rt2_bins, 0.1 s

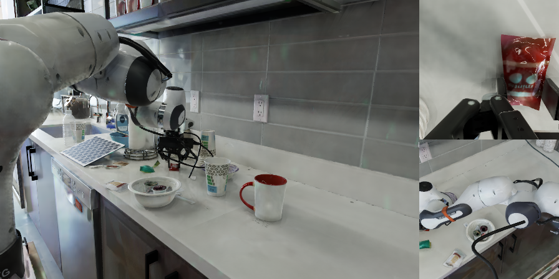R 657 560 14, 18 26 -95, -82 58 1, 40. Camera 29 -424 366, 63 75 -20, 77 -63 3

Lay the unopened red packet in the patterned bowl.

0 128 128 128 128 128 128 140
